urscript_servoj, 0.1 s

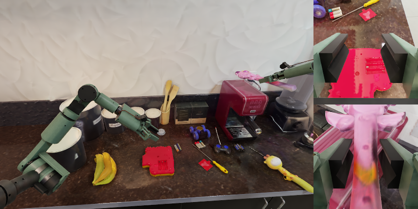R joints 155 -36 -79 -47 69 93 -45, 829 -573 378, 66 48 -58, 58 -81 -1, 28. L joints 30 89 -68 -80 -65 87 30, 608 5 212, -1 -74 -67, -100 1 0, 35. Torso joints 643. Base. Camera 98 -2 690, 85 0 -53, -1 -100 -1
servoj([2.6996, -0.6368, -1.3867, -0.8195, 1.2094, 1.6261, -0.7837]) # right
rq_move(160) # right
servoj([0.5193, 1.5610, -1.1888, -1.4041, -1.1403, 1.5135, 0.5272]) # left
rq_move(136) # left
set_torso([0.643])
set_base([0.000, 0.000, 0.0000])

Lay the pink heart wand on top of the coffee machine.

rq_move(254) # right
rq_move(140) # left
set_base([0.009, 0.006, -0.0027])
